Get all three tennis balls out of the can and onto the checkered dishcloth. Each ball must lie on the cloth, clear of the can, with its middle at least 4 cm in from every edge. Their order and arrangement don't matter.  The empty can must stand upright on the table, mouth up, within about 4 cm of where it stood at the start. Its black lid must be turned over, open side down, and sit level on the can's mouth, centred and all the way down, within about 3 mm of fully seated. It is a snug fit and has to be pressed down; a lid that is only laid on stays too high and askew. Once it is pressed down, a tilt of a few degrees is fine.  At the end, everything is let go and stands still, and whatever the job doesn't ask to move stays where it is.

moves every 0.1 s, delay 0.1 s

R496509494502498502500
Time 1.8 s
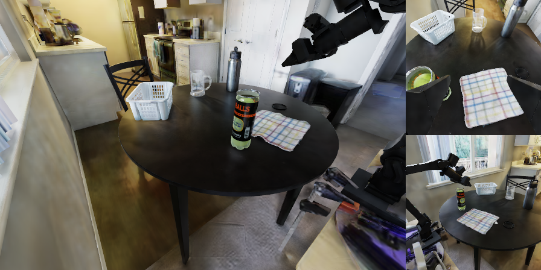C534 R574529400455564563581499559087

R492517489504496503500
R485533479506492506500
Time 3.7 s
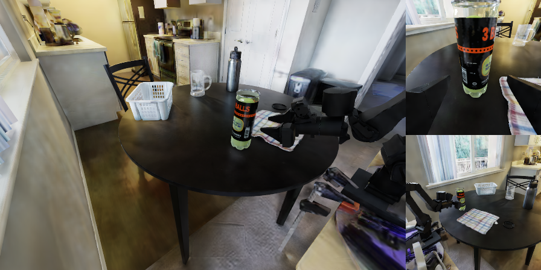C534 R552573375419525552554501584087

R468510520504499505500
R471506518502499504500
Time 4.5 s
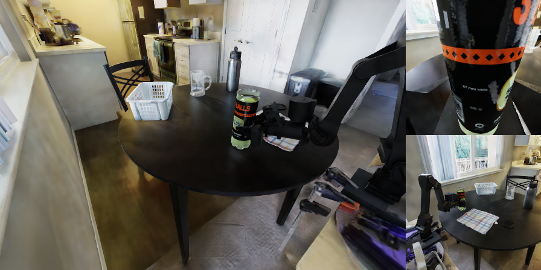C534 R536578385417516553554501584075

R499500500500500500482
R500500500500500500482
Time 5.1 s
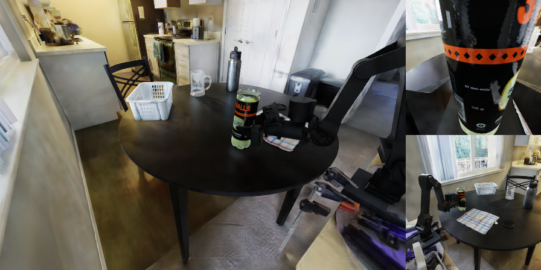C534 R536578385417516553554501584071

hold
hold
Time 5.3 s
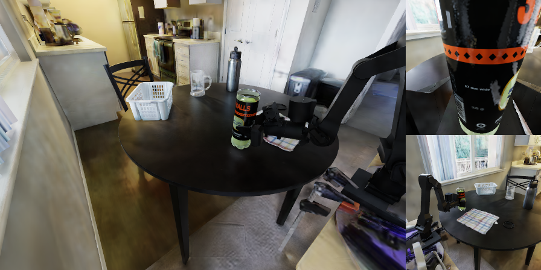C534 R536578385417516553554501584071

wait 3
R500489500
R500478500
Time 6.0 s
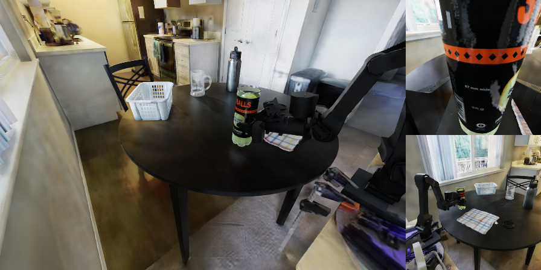C534 R536573385417518553554502584071

R515484515478512504490
R517492518475515504490
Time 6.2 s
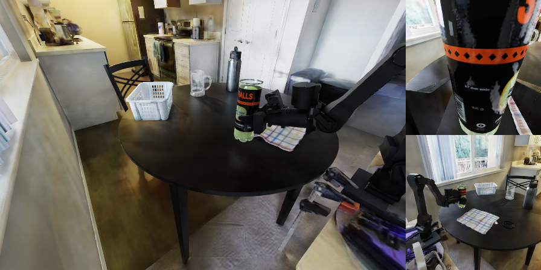C534 R538569388421523556560512579071

R520499520472518505490
R522502521471521506490
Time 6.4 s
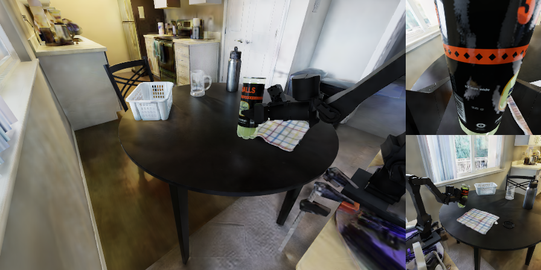C534 R542568391427532560568527568071

R523504521472523507490
R523505522472525507490
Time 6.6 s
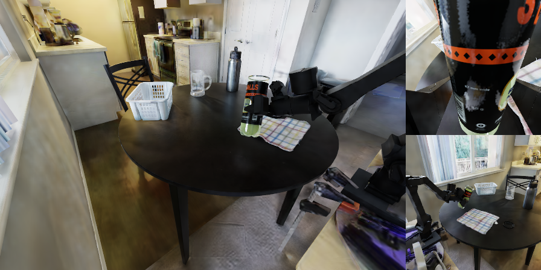C534 R547569395436542564576542549071

R524506522474527508490
R524505522476528508490
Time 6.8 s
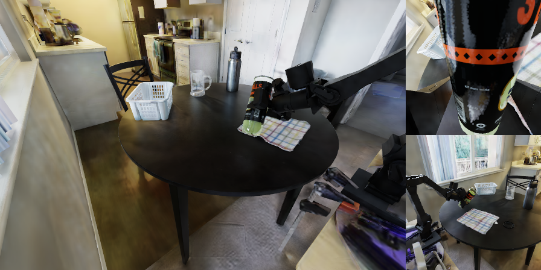C534 R552571399446552566581552526071

R524506521478529507490
R523506521479530507490
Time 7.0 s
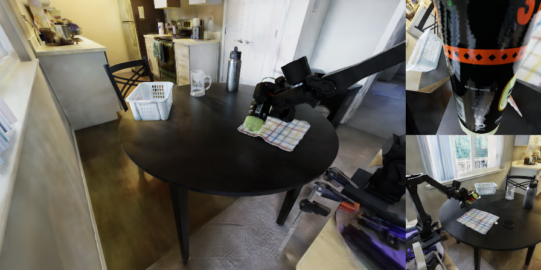C534 R557572404457560567581558500071

R523507521482530507490
R524508520483530507490
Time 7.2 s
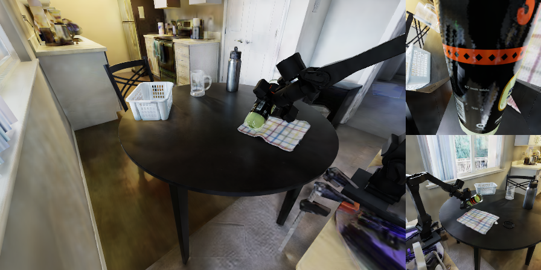C534 R561574408469568566576559474071

R524508519485530507490
R523507519486529506490
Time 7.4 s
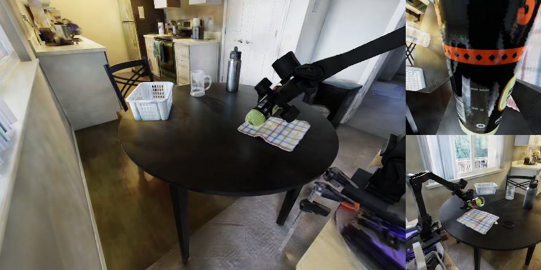C534 R568576412483576563563557448071

R523510517486527506490
R523511517487526506490
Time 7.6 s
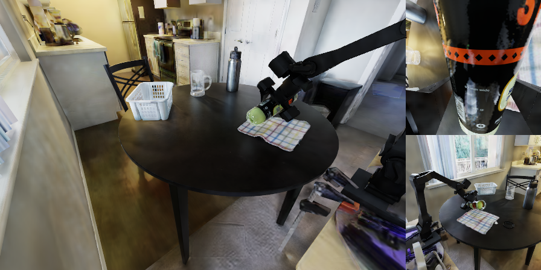C534 R571577415490580559552555435071

R522517513486521507490
R521521509485515508490
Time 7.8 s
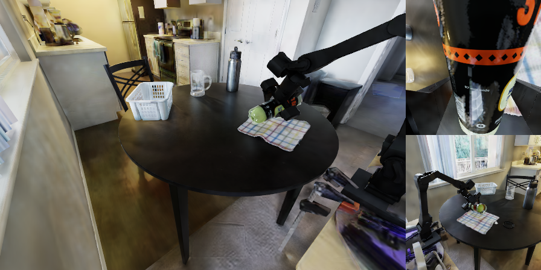C534 R577581418498586551534549419071

R517521505487509508490
R512517503490505507490
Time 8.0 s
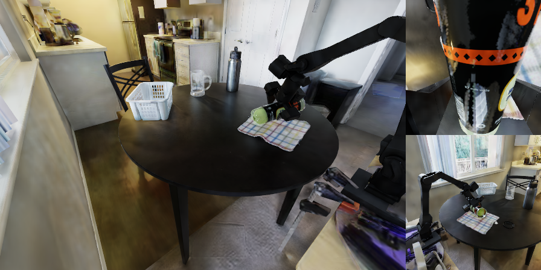C534 R580584419497590544527543414071

R506508501495502504490
hold
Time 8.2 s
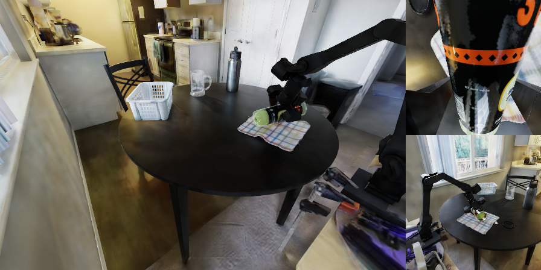C534 R582587419495592539523539411071

hold
hold
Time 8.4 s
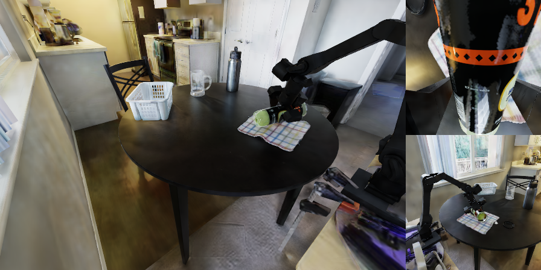C534 R583588419494592538522538410071

hold
R502506501499500505490
R506513503498500510490
R508510502498500514490
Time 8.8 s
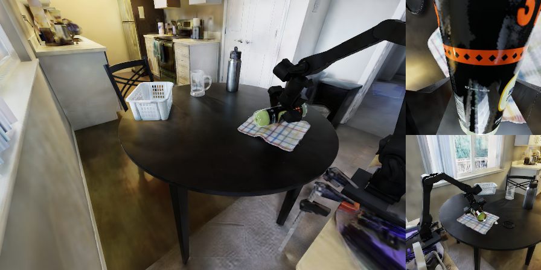C534 R583589419491592537520538410071

R507503501498499515490
R479497496498499513490
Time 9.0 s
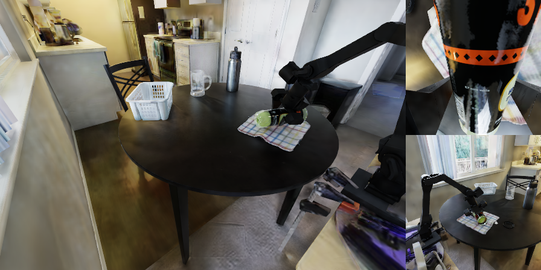C534 R585591420481592536516539409071

R452495491498500511490
R418493484498500509490
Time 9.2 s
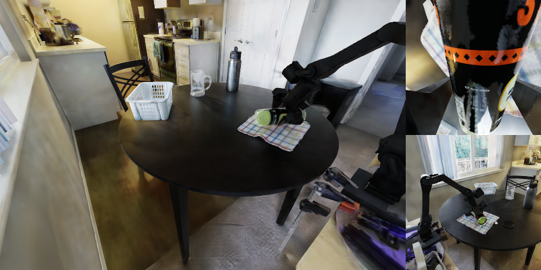C534 R580590419473590534514539409071

R401492482498500509490
R402490482499500508490
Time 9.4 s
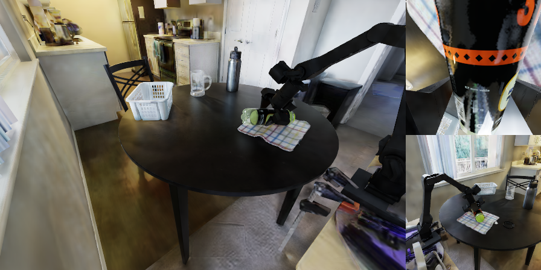C534 R563589416468589533511538408071

R415491484499500508490
R443492490499500507490
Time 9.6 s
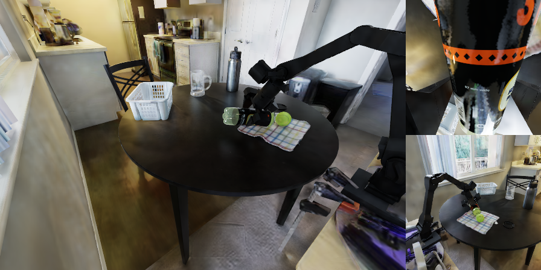C534 R539587412463587533508539408071

R463493493498500507490
R480493497498500506490
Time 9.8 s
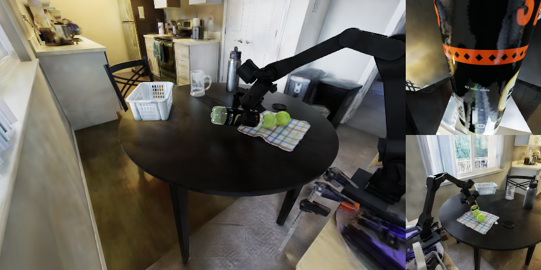C534 R533586410460585532507538408071

R485492496499500506490
R493495498499500503490
